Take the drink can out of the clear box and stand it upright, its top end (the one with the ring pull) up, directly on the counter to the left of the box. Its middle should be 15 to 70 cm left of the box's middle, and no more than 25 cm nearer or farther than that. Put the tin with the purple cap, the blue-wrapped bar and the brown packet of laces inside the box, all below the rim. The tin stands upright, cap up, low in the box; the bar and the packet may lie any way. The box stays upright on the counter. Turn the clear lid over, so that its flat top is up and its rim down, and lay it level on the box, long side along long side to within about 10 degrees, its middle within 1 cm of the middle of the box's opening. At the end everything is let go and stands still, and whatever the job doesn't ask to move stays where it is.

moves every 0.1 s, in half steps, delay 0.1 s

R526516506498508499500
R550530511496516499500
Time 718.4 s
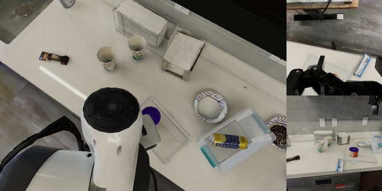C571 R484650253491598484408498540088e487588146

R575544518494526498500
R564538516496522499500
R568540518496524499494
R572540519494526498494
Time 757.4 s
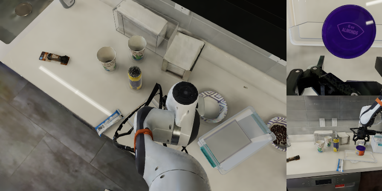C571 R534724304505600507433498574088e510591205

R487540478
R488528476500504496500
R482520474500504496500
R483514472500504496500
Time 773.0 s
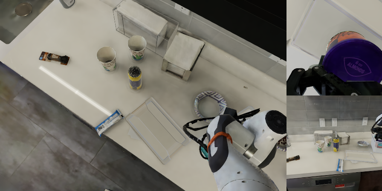C571 R595731278502600497547502588085e528598208

R496522499506502500490
R496510500506502500490
R496502500506502500490
R496502500507500498490
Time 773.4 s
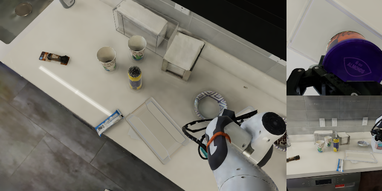C571 R595734278502600497547502588085e529599209

R496502500507500498514
R496502500
R494502498
R493502495
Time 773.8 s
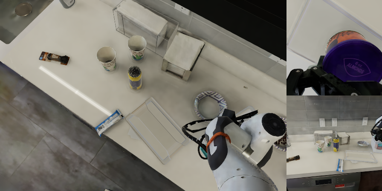C571 R595734279503600499548499588088e529599209

R492500493
R494498493
R496496494
R497496497
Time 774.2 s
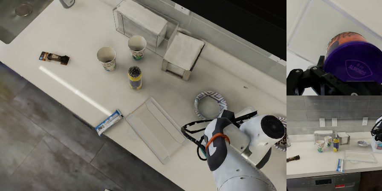C571 R595734279503600500547498588088e529599209

hold
hold
R500472500
R500444500
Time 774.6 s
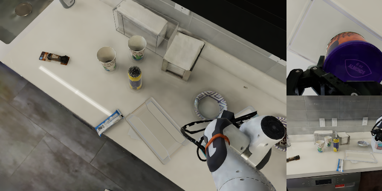C571 R594734279503600500547498588088e528598208

R501404498
R497374497
R479358505499500504500
R462354515498500506500
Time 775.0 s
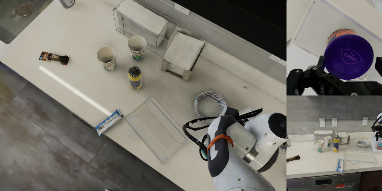C571 R594719279503600502547497588088e523593202

R439388530500500506500
R424422541501500509500
R416452545503502510500
R436478533501504509500
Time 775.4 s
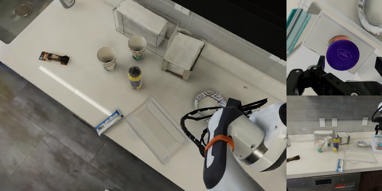C571 R584703284500600504545496589088e517589196

R436484531499506508500
R432484532501506509500
R422478536501506509500
R435480529502506507500
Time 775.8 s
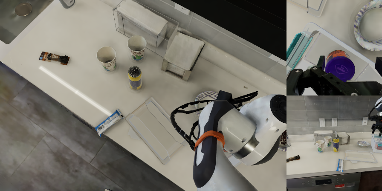C571 R575701289496600507545496589088e514588194

R431480529502506507500
R428484530501506509500
R418484535501506509500
R433488528499506508500
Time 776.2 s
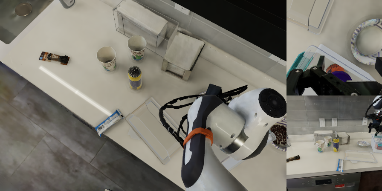C571 R564698294493599510545495589088e511587193

R430490531499506508495
R428494532501506509495
R418494539503506510500
R435496531502506507500
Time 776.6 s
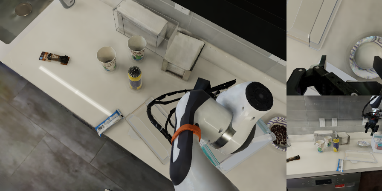C571 R553697299488599512544495589083e509587193

R433498534502506507500
R430498537502506507500
R421500544503506508500
R438500538502506505500
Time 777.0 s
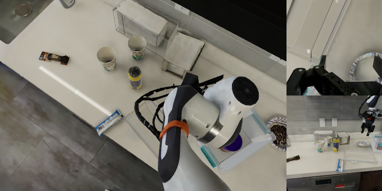C571 R542696304484598513544495590083e508587194

R435502539504508506500
R432502542504508506500
R424504548506508507500
R439504541504506506500
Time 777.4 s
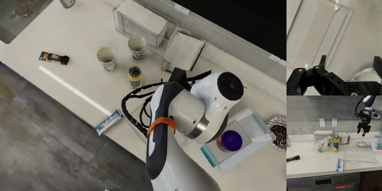C571 R532696309481597516544494590083e506587194

R436506544504506506500
R433506547503506508500
R423508554503508508500
R437508546502508507500
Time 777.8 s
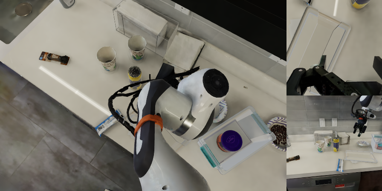C571 R521695313478596519544493590083e505587195

R436510550502506507500
R432508555503506508500
R422508562505506508500
R437506557503506508500
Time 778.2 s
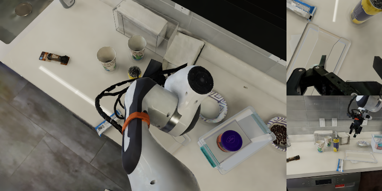C571 R511696318475595521544492589083e504587197

R434506560503506510495
R431504563503506510495
R421504570503506510500
R436506561501506509500
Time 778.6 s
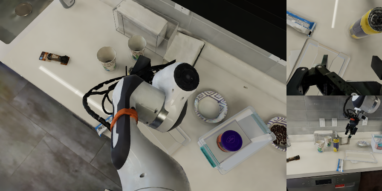C571 R500695323472593523544491589078e503588199

R431506563503506510500
R428508564503508510500
R420506570505508510500
R433506562503506510500
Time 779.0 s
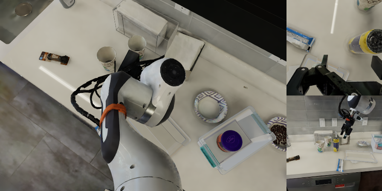C571 R490695328469592526544490589078e502589202

R429506563503506510500
R425506566502506511500
R415506570504506512500
R431508563503506510500
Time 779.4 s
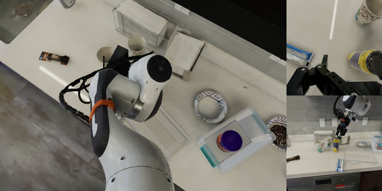C571 R480695333466590528544489589078e501591206

R428508564503506510500
R423508567502506511500
R412506571504506512500
R429508563502506511500
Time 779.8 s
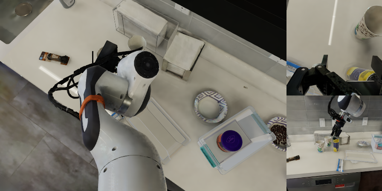C571 R471695338464588530544488589078e500592210

R426510564502506511500
R423510567502506511500
R412508571504506512500
R426508564502506511500
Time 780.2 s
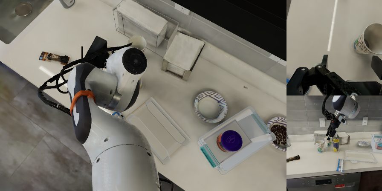C571 R459695344460586532544487589078e499595215

R422510564502506511495
R419510565502506511495
R411510571503506514500
R425510561502506511500
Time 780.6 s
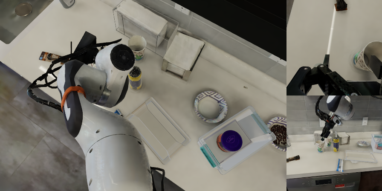C571 R448695349457583534544486589073e497599220

R424516565502506511500
R421520566502506511500
R411524571503506514500
R425524561502506511500
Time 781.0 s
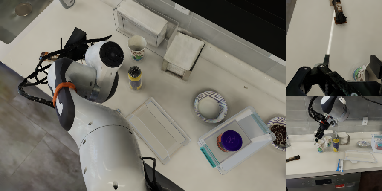C571 R438695355454581537545486588073e495603225

R422532562502506511500
R421536566502506511500
R412540571503506514500
R427536562502506511500
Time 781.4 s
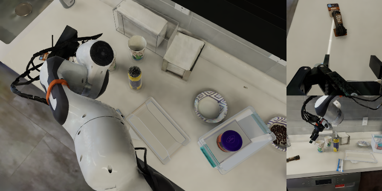C571 R428698360451578538545485588073e492608230

R427544562502506511500
R424550563502506511500
R416556566504506512500
R430548559502506511500
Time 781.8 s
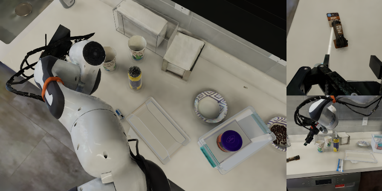C571 R420702364448576540545485588073e489614235

R428554558502506511500
R427558562502506511500
R422560562504506512500
R431554557503506510500
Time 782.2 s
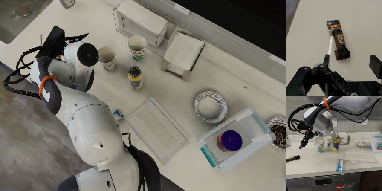C571 R410708370445572541546485588073e485624241

R441558552503506510500
R454556547502506507500
R462556543502506505500
R468552539500506504500
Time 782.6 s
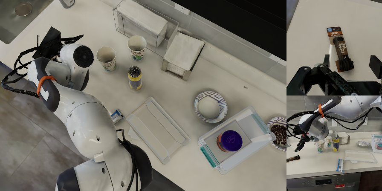C571 R403714373443570542547485587073e481632245

R471546536
R474542533
R476538529
R477538526
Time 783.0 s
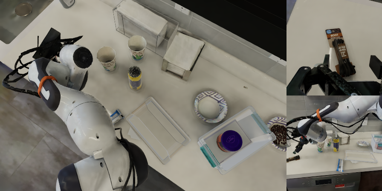C571 R400717376442569543547485587073e479638246

R480540524
R481540523
R484536520500504500500
R487532516
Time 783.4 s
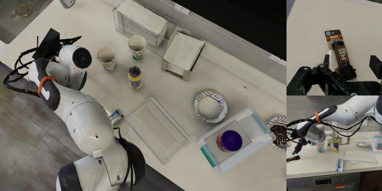C571 R399720377442568544547485587073e478641247

R490528515
R492524514
R491524513
R493520512
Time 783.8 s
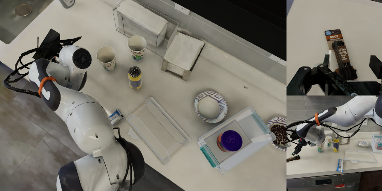C571 R398722377442569543547485587073e477644248

R495510513
R500500511
R501492509
R503492503
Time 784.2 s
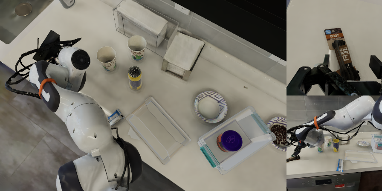C571 R397724379442569544548485586073e476647248

R504494500
R503500497
R502502494
R502502494
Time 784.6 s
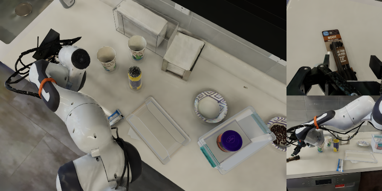C571 R397723379442568545549485586073e475647248

R502500494
R502500494
R502502494
R502502494
R502502494
R502500494
R501500496
R501498496
R501498496
R501496496
R501496496
R501496498
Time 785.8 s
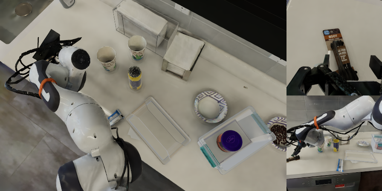C571 R397723379443569545549485586073e476647248

hold
hold
hold
hold
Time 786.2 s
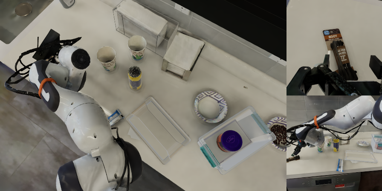C571 R397723379443569544549485586073e476646248

hold
R491516507500498500500
R482532512500496500500
R479544520
R477550527
R475548531
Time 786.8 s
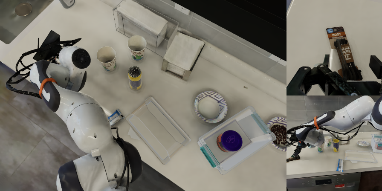C571 R396727378442570541547487587073e475649248

R477542532507500498500
R478534530506500500500
R482528530506500500500
R485524528
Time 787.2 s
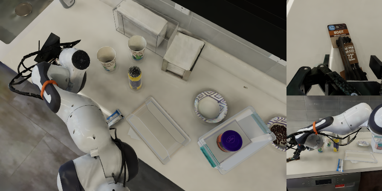C571 R394732379442570541546487588073e473656249

R488520525506502500500
R489522524506504500500
R487522523
R488520521
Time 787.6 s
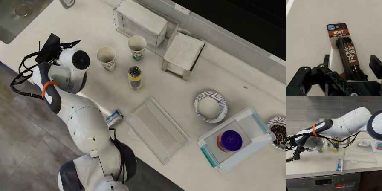C571 R393734380441570541546486588073e471660249

R490514520
R494510517
R494508515
R494508515
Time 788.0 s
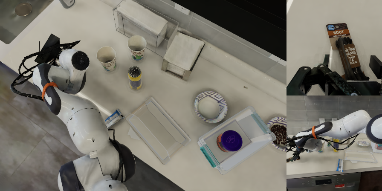C571 R393735381442570542546486588073e470663248

R495508513502502501460
R496504516504502501460
R499492519506502502460
R504486519506502500460
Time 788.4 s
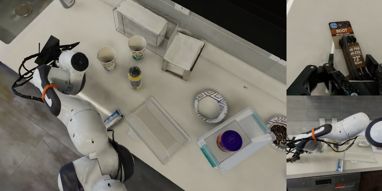C571 R391738381442570542546486588049e469666248

R507486516504502500460
R508488512502502501460
R507488509502502501460
R504488506502500501460
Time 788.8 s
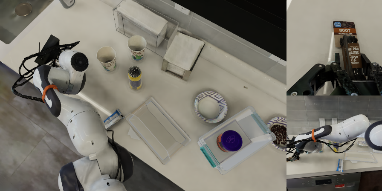C571 R392737382442569543547485587040e469668248

R501488503
R499490502
R500494500
R500496500
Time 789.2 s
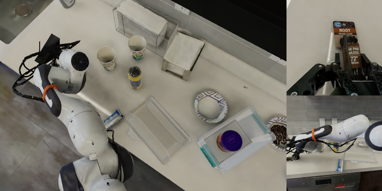C571 R392736383442569544547484587040e469668248

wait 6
R512498479
R514498475
R529498453
R539496433
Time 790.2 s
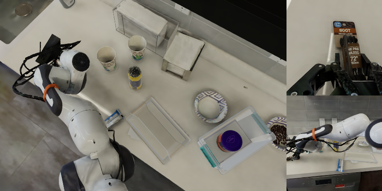C571 R393736382442568544547484587040e471665248

R548496414
R556496399
R561498391
R564498385496500494490
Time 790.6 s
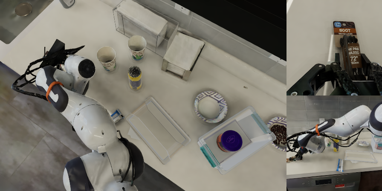C571 R399736375440567544547485587040e479651250

R562500389497500492490
R551502406498500493490
R548502415498500493490
R541502426498500493490
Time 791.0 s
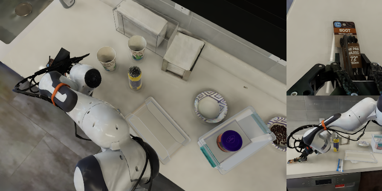C571 R404736365440567543547486587040e488641249

R538502435500502494490
R535500443500502494490
R532500450
R526500461
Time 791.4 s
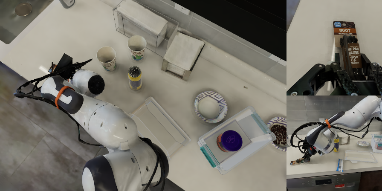C571 R408736358440568542546486588040e494637248

R522500470
R518498477
R516498480
R515498484
